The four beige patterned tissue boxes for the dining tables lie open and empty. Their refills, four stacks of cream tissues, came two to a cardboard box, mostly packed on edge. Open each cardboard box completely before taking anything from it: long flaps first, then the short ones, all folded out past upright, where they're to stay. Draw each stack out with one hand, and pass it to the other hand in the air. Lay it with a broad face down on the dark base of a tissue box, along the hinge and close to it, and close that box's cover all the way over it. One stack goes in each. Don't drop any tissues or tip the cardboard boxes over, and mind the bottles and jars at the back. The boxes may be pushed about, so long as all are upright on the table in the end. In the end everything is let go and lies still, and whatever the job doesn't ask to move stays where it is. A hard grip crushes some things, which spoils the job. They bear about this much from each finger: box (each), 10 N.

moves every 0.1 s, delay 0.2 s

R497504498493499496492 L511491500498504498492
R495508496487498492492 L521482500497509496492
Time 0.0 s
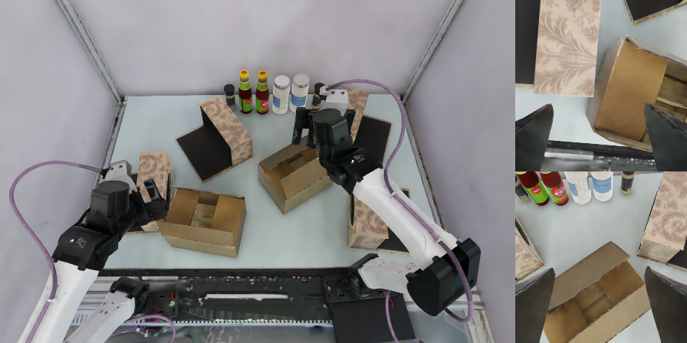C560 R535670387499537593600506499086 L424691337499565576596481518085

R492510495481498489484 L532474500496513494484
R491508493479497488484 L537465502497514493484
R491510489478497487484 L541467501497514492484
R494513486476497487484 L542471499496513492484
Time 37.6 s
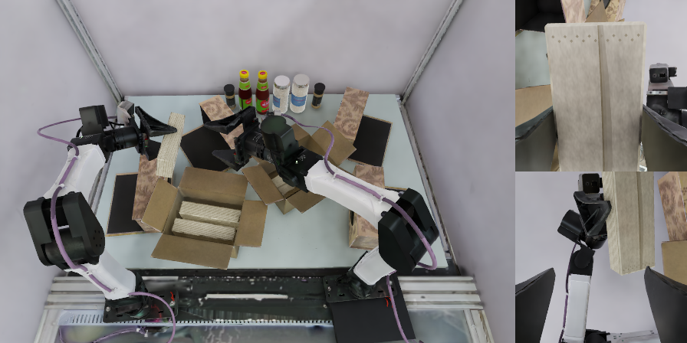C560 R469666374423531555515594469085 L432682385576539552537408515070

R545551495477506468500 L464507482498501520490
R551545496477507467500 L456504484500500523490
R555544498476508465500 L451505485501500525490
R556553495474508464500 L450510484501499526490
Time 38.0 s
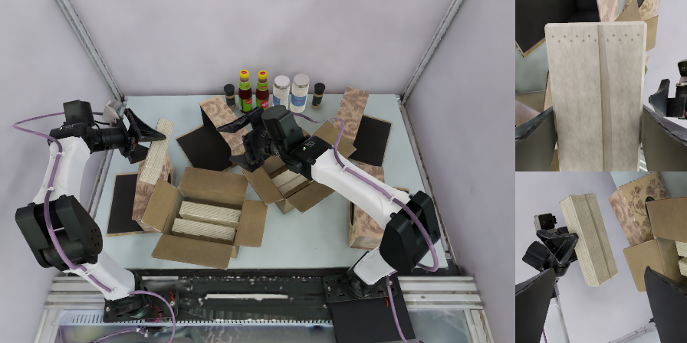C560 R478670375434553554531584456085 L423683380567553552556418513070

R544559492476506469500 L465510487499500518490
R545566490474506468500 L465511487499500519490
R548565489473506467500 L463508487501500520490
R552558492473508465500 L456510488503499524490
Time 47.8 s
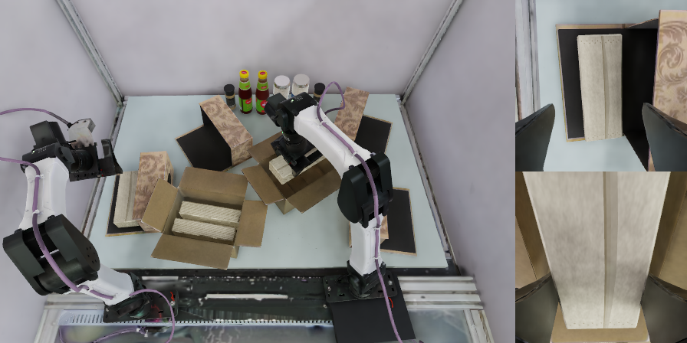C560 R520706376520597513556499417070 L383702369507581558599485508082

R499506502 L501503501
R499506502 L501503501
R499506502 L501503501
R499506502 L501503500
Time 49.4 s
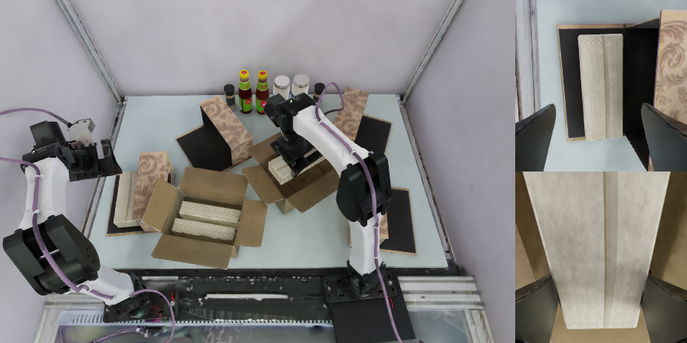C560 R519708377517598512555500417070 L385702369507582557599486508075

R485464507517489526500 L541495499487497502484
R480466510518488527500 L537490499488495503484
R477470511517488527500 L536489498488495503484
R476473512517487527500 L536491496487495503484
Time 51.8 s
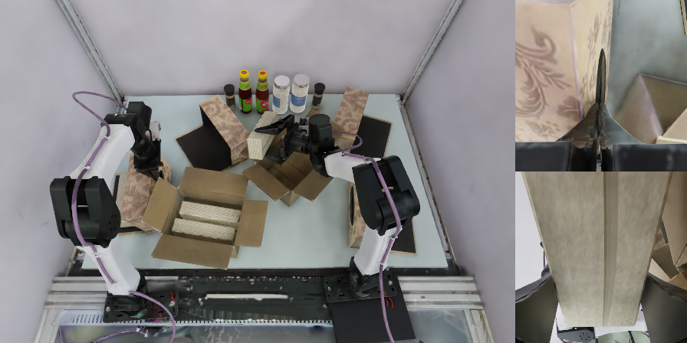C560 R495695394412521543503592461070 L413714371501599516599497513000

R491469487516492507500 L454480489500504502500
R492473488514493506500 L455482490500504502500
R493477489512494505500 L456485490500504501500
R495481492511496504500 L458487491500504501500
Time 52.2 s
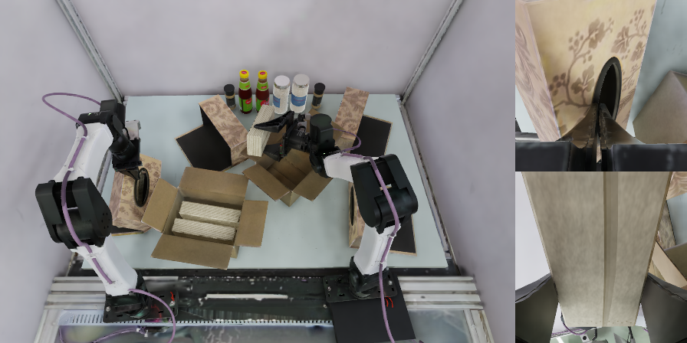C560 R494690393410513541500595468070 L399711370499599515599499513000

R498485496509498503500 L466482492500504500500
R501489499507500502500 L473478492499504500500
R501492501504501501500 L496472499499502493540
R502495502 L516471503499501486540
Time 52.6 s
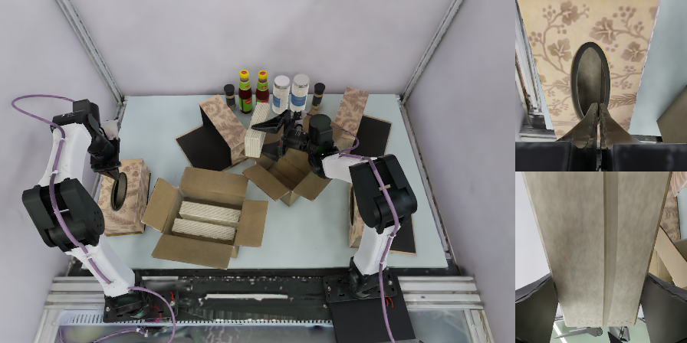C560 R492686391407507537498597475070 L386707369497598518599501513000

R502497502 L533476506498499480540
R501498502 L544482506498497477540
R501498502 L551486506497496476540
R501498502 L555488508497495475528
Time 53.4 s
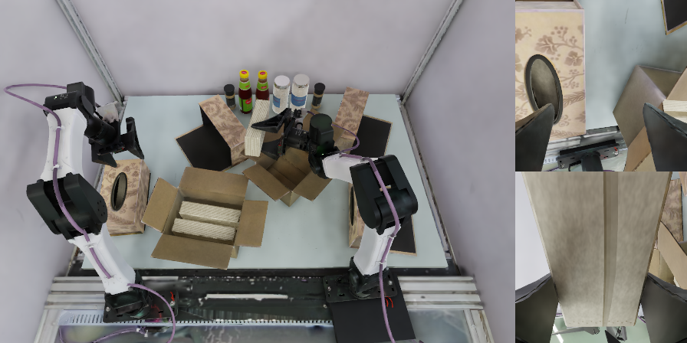C560 R492684390407506537497597477070 L403698378526594523594470516084

R500502501 L555487517501494474500
R500502501 L555487520502494475500
R500502501 L554488522502494475500
L554490521501494474500
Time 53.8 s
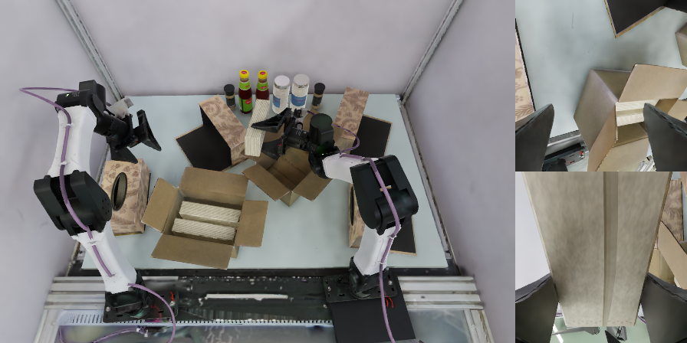C560 R492685390407506537497597477070 L417695383544586526585451520084

L553493520500494474500
L553493520500494474500
L553492521501495474500
L553489522503495474500
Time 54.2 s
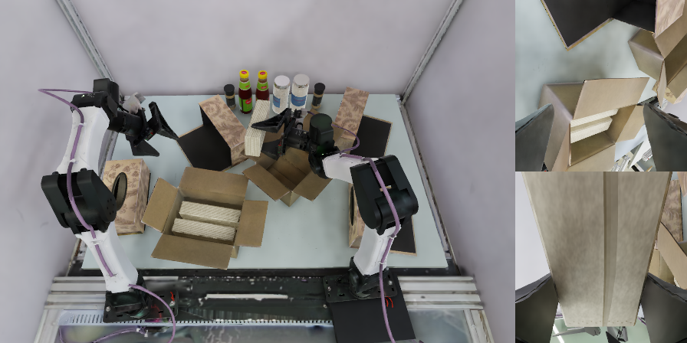C560 R492685391408507538497597476070 L431694389558575531572435524084

L552486522504495474500
L551483522504495474500
L551477523506495474500
L551473523507495474500
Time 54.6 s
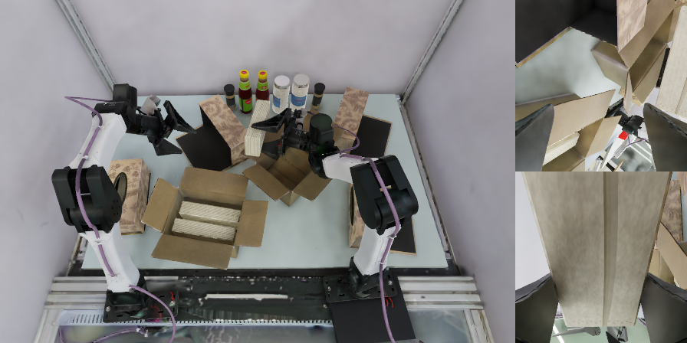C560 R492685391408507538497597476070 L445697395570562534555422529084

L550471522508495474500
L549468522508495474500
L548465522509495474500
L546465521509496475500
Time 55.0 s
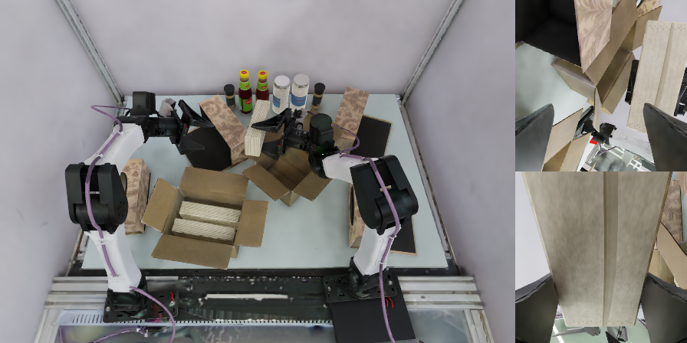C560 R492685391408507538497597476070 L460698401579546540536412531084

L534470516508497480500
L529477514506498482500
L524484512504498485500
L523489510503498486500
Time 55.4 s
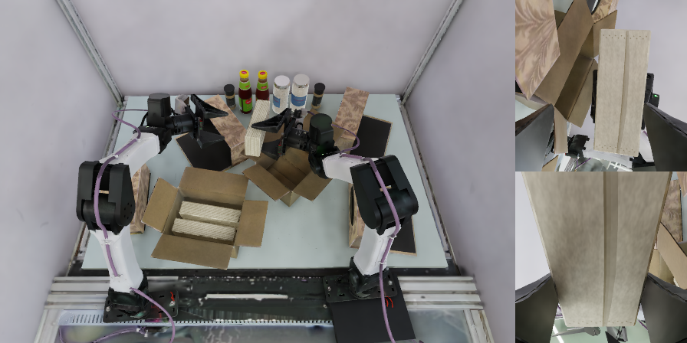C560 R492685390408507538497597476070 L472691406584528546517405526084

L520492509503498489500
L516493506503499491500
L514493503503499494500
L511494502502499497500
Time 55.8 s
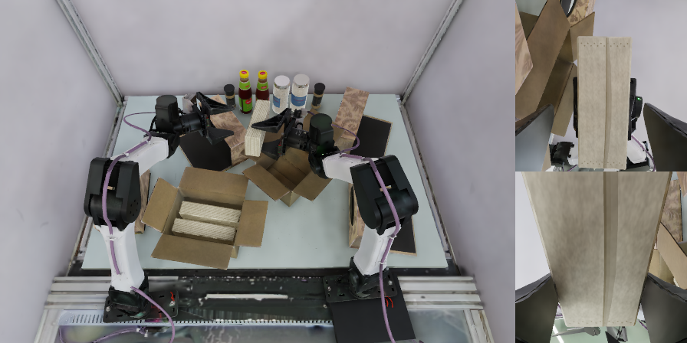C560 R492685390408507538497597476070 L477689409586518548506403525084

L511497500
L512499500
L512499499
L511499500
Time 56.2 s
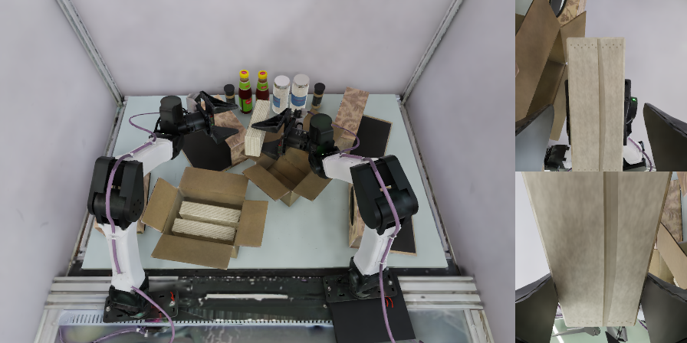C560 R492685390408507538497597476070 L480688409586515548504403524084

L508499501
L505499501
L503499502
L502499502
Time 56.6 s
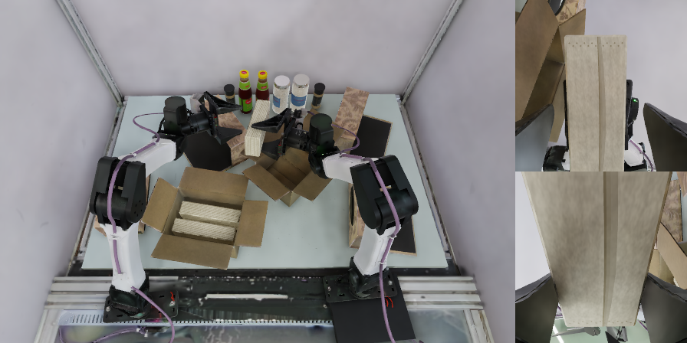C560 R492685390408507538497597476070 L482688408586515548504403524084

L503499501
L503499501
L502499501
hold
hold
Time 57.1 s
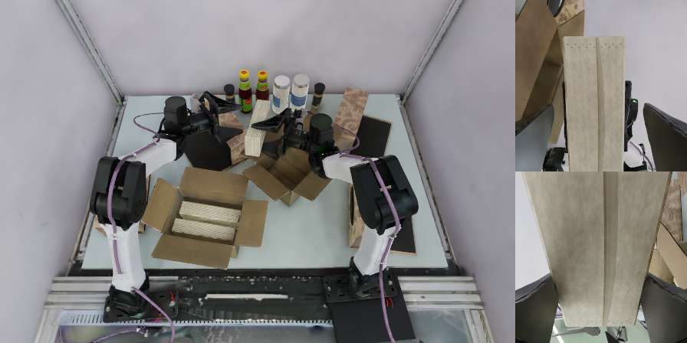C560 R492685390408507538497597476070 L483688408586515549503403523084

hold
hold
hold
L504503497
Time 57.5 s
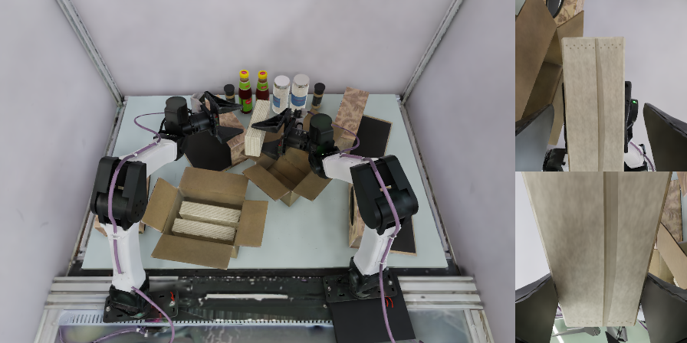C560 R492685390408507538497597476070 L483688409586514549503403523084

L508505494
L512505493
L514505493
L509501497
L503500499
hold
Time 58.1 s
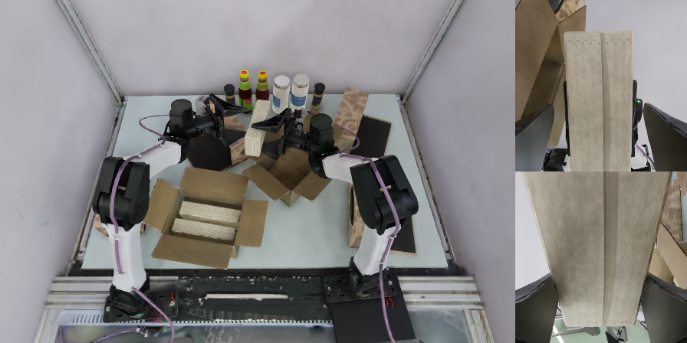C560 R492685390408507538497597476070 L487689406587514548503403523084

hold
hold
L498501500
L503501499
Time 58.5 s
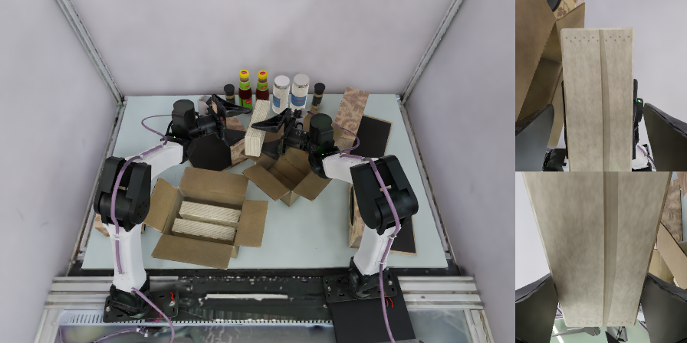C560 R492685390408507538497597476070 L488689406587514548503403523084

L507501498
L512500497
L514500497
L517500496
L516500497
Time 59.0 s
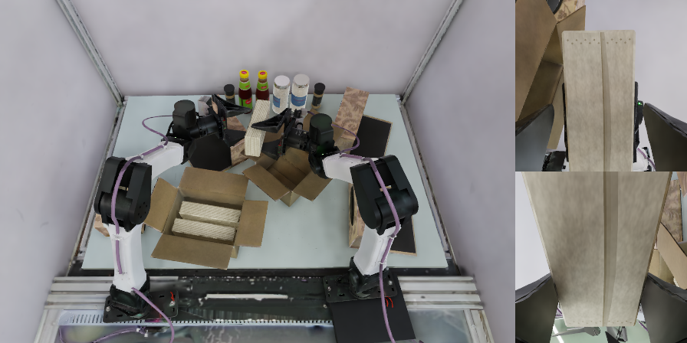C560 R492685391408507538497597476070 L490689406586515549503403523084

L513500499
L508500501
L507499502
L507497502
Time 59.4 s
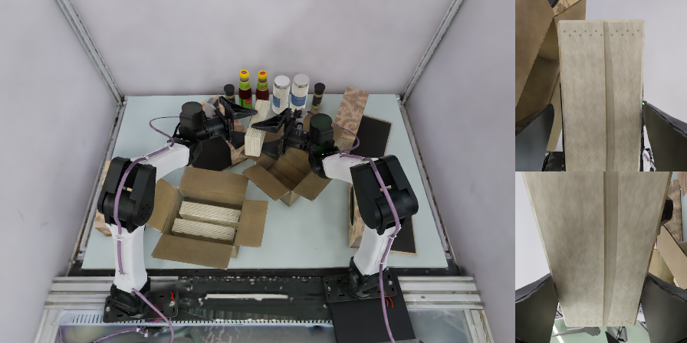C560 R492685391408507538497597476070 L494690405587515548504403524084

L509496501
L511495500
L509495501
L506495501
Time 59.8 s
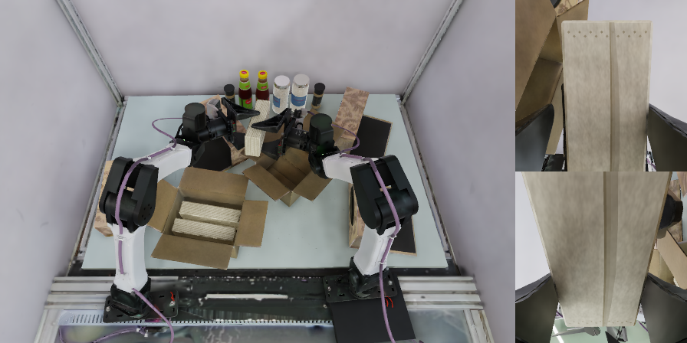C560 R492685391408507538497597476070 L496690404586516548504403525084

L503495502502500499492
L502495502502500499492
L502495502501500499484
L502498502500500500485
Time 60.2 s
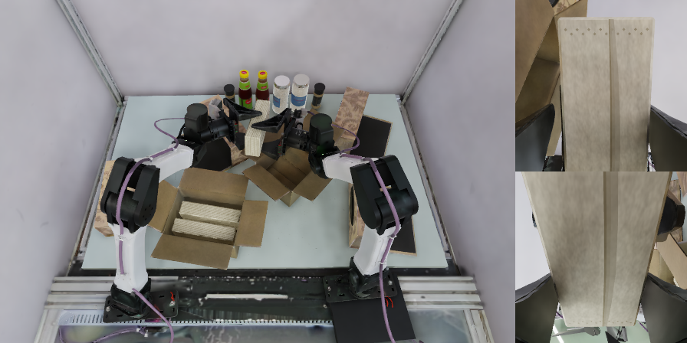C560 R492685390408507538497597476070 L497689404586514549503403523077

L502499501500500501489
L502501501500500501493
L502500501500501501493
L502500500500501501493
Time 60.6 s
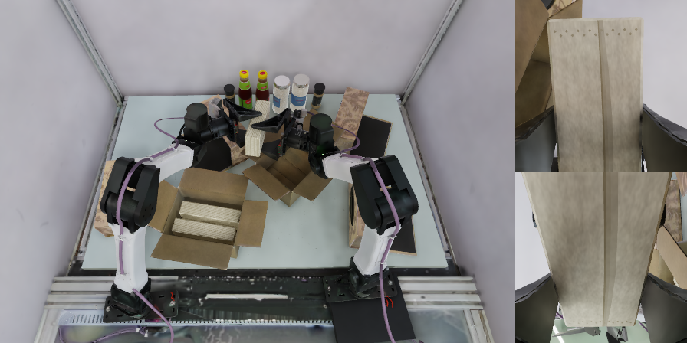C560 R492685391408507538497597476070 L497689405586513549502403523070

L501501500
hold
hold
hold
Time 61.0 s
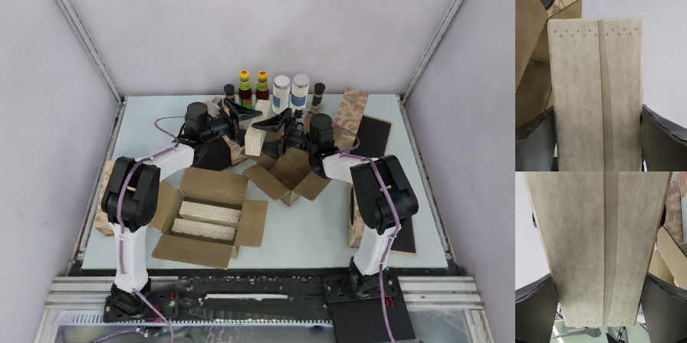C560 R492685391408507539497597476070 L497689405586514549503403523070

R500500499501500500516
R500500499501500500516
R500500499500500500513
R500502499 L500495500
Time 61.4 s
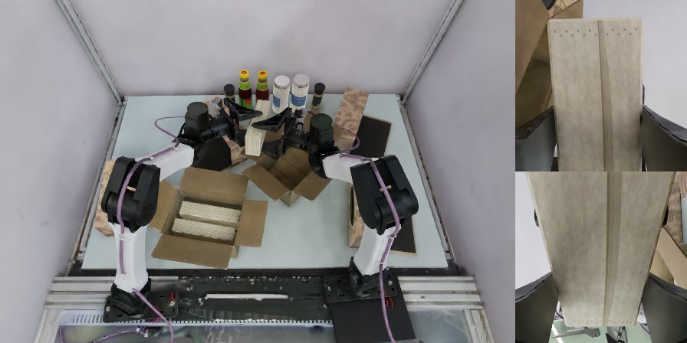C560 R492684391408506539497598478084 L497690405586516549504403525070

L500495500
L500495500
L500495500
R515502498 L500495500
R530502496 L500495500
R542503492 L500495500
R539507504498504494500 L485496504501497506490
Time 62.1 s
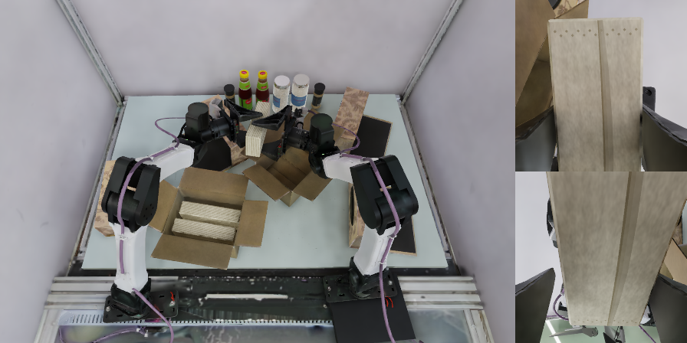C560 R493684391407506537497598478085 L498690405586516548504403524070

R527511517498508489500 L470497508500493514490
R508515529498510484500 L455498511499490522504
R499514539498513482500 L445495512498488526500
R494516546498516480492 L440490511499488528500
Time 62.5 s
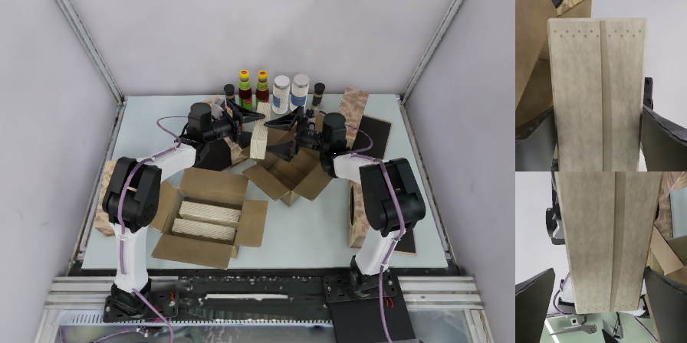C560 R501686392409512539502597477086 L497692405584523549512404524070

R490535543492516478492 L444481509500489527490
R486552539486516476484 L449474505501490527490
R484563538483516475484 L450472502502490526504
R486564537483516474484 L448475501501490526500
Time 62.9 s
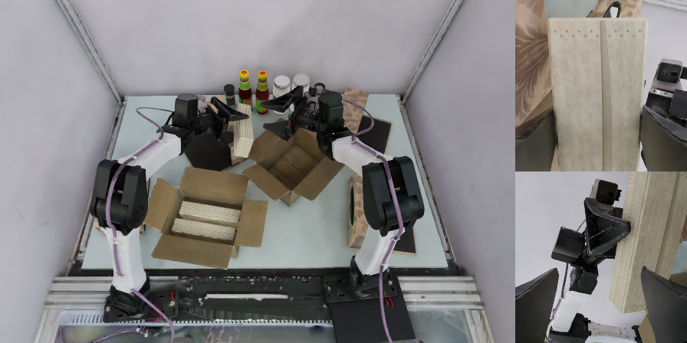C560 R498679407417517553512598487075 L481697410568547556536412530070

R488561537484516474484 L446478501501489527500
R490558537485516474484 L444479503500489527490
R491558535485516474484 L444480503501488527490
R492560533485516474484 L444483503500488527504
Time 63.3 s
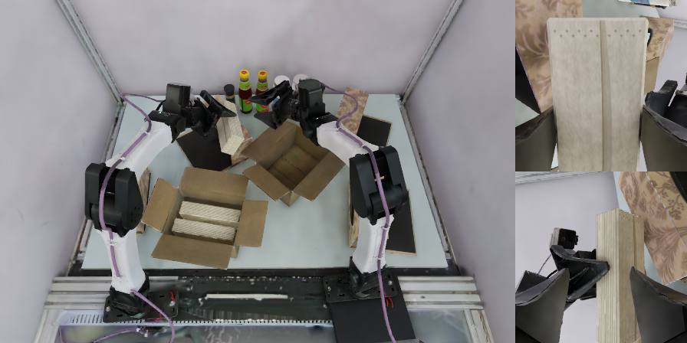C560 R491684421429533563527594481051 L468696412549563560556424533070

R493562532485516473484 L444490502500487527500
R494563531485516473484 L444496502499487527500
R496563529485516472484 L445502503499487527490
R503560516485513477484 L457501503498489520490
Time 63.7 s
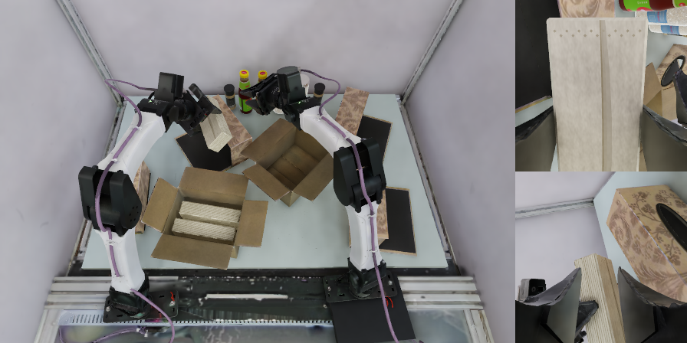C560 R484688434445544571538589475029 L455694413526572564571441538070

R510557502485509481485 L461505504499490519504
R515553491485506485488 L465508504499490517500
R514545491488504488491 L466510503499490517500
R510539493490502491495 L473505503500491512500
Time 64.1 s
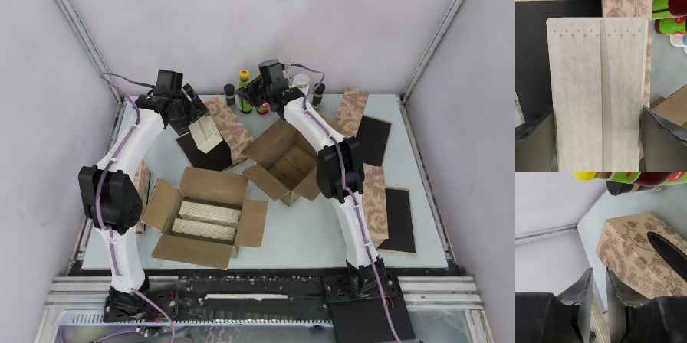C560 R482694440457553573546582467005 L446697414508576564579456543070

R508536493491502492500 L478507502500492511500
R507534493491501493500 L483507500500492510500
R505529494492501494500 L485508500500493510500
R503520495495500496500 L488510499500493509490
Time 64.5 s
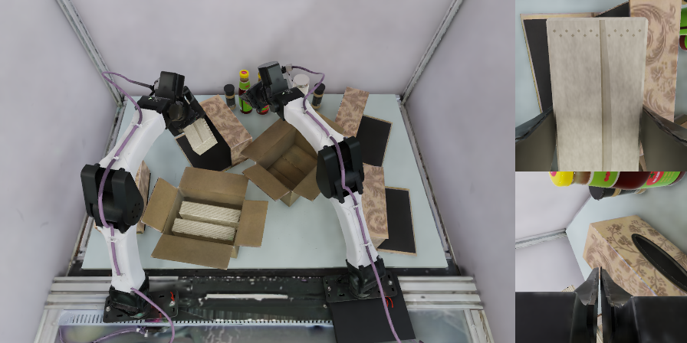C560 R484698439461558572549579463000 L441700415496577564582466546070

R501509496497500498500 L489511499500493508504
R499499498 L491512499500494508500
R499497499 L492511500500494508500
R498496500 L492508501501494507490
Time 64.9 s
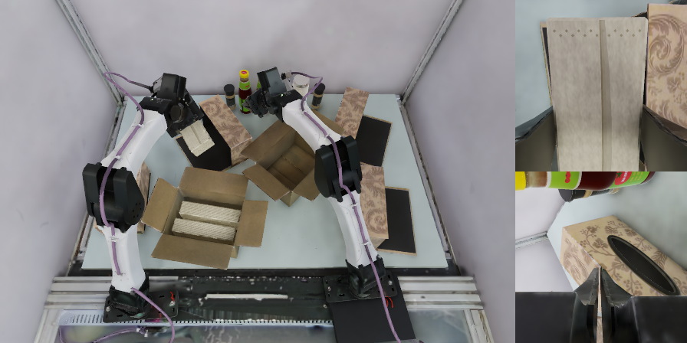C560 R485704438464563569552574459000 L438703415488577563583472549070

R498495500 L492505501501495505490
R498495500 L493502500501495503504
R498495500 L494500500501495502500
R499496500 L494500500501495502500
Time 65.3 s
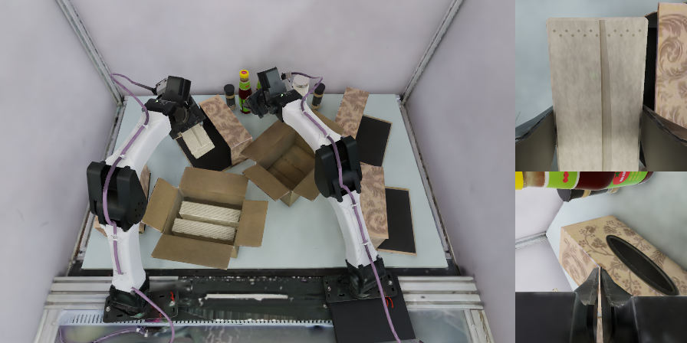C560 R485704438464564568553574458000 L438705415484577562583476550070

R499496500 L494500500501496502500
R500496501 L495500500501496501490
R500496501 L497500500501497501504
R500496501
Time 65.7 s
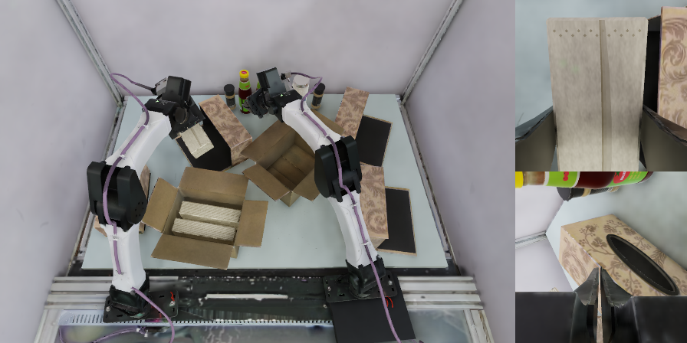C560 R485704438464564568553574459000 L436705415482576562583478551070

R500496501
R500496501 L501499500501499499490
R500496501 L501499500
R500497501 L501498499501500499504
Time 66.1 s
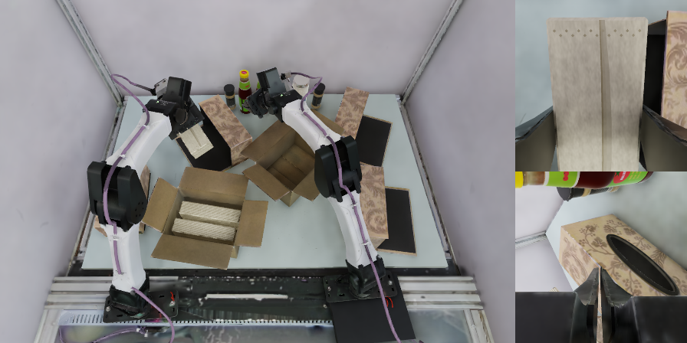C560 R485704438464564568553574459000 L436705415480576562582478553070

R499496501 L501497500
R499496501 L501496500
R500496501 L501495500501501500490
R500497500 L501495500
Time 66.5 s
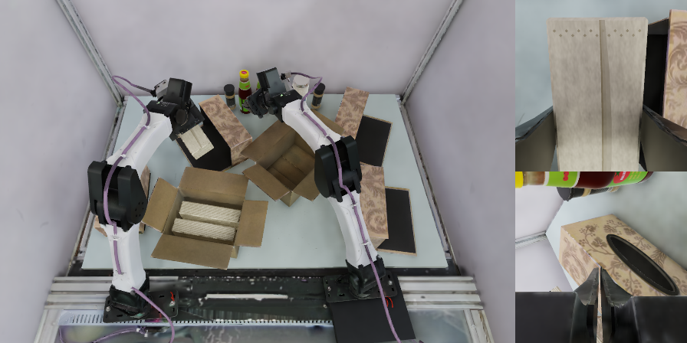C560 R485704438464563568553574459000 L436706415480576562581478554070

R500498500 L501495500500501500504
R500498500 L500495500
R500498500 L500495500
R500498500 L500495500501501500490
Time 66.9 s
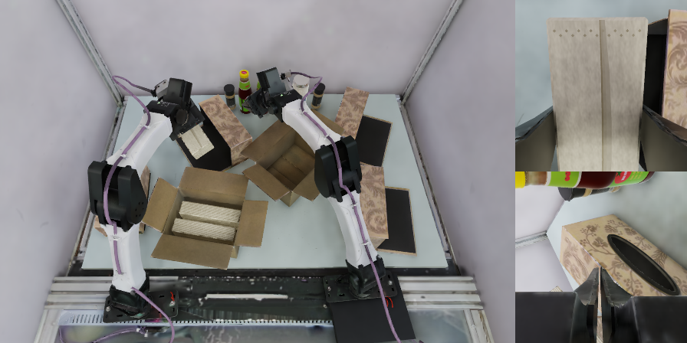C560 R485704438464563569552574459000 L436706415480576562582478553070

L500495500
L500496500500500499504
L500496500
L500496500
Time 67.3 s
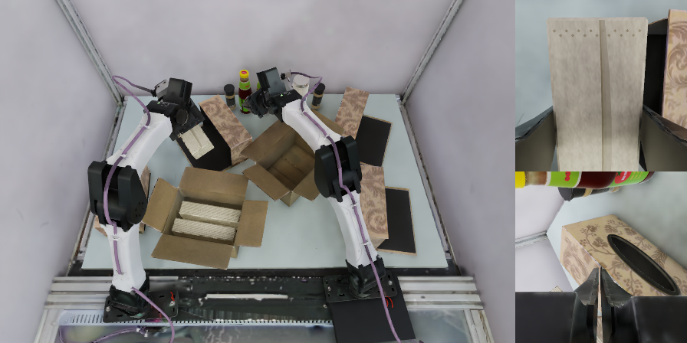C560 R485704438464563569552574459000 L436706415480576562582478553070

L503508502500501499490
L505520504499501499490
L507531506498501499504
L508543507497501499500
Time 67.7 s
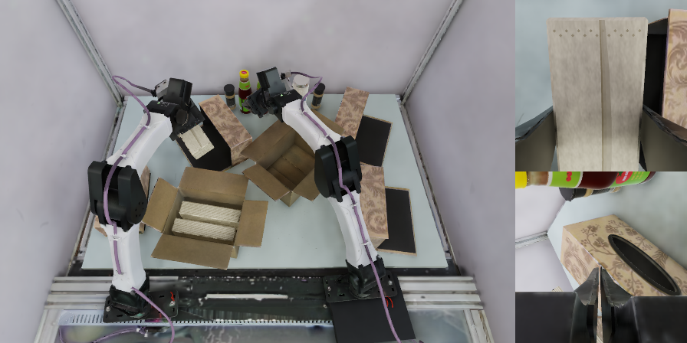C560 R485704438464563569552575459000 L436706415480576562582477553070

L510556506495501499500
L511568505493501499490
L512571504492501499490
L511568503493500499504
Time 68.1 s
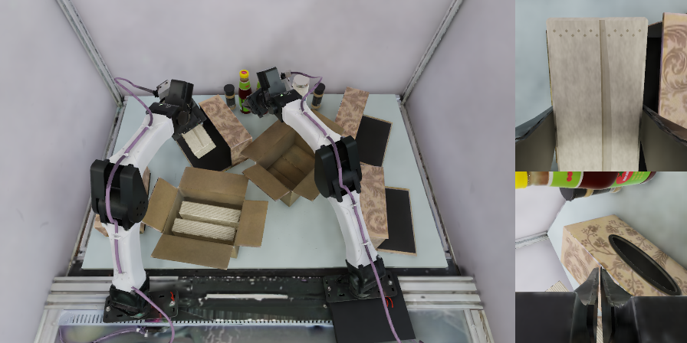C560 R485704438464563569552575459000 L438712418481575563582476552070

L510556503495500499500
L508546502497499499500
L506536500497499499490
L503529499497499499490
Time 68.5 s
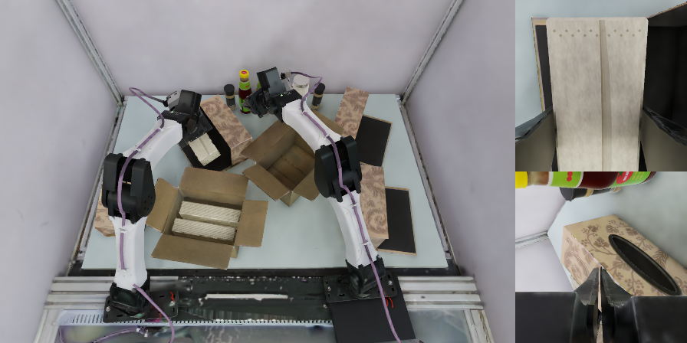C560 R485704438464563569552575459000 L440724419482578560583479552070

L502527498497499499504
L501528497496499499500
L501528496496499499500
L501528496496499500490
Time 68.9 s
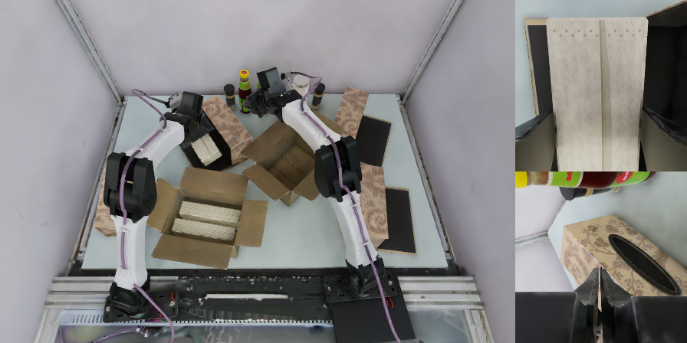C560 R485704438464563569552575459000 L441724420483577561582477552070

L501530496496499500490
L501526496496499500504
L502517499
L503508502
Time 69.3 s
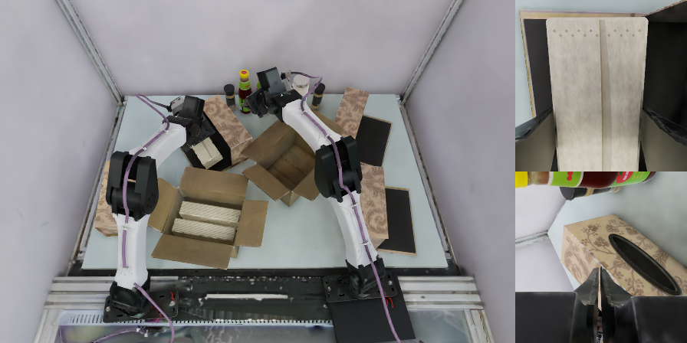C560 R485704438464563569552575459000 L441732418482580558582480554070

L503502503502500499514
L503501502501500500513
L502502500500500500511
L500505495
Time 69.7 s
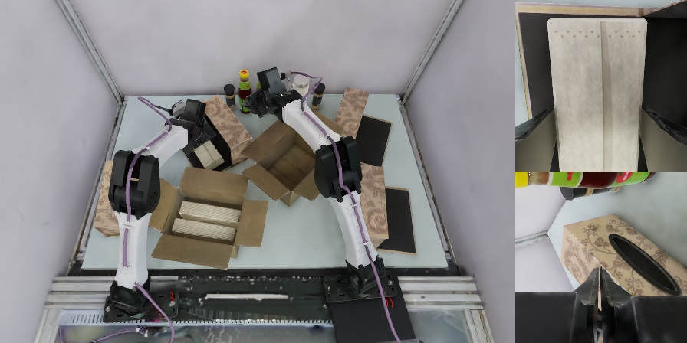C560 R485704438464563569552575459000 L442733420483578560581477554082

L500505494
L500505494
L499497494
L498488493
L497480493
L496471494
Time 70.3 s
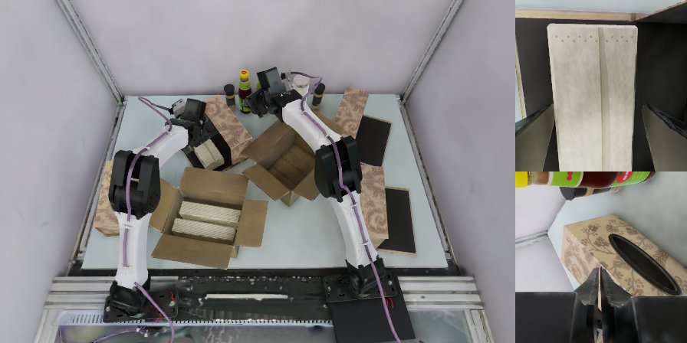C560 R485704438464563569552575459000 L442733420483579559581477554082

L494454496
L492439496
L490427495
L489420493
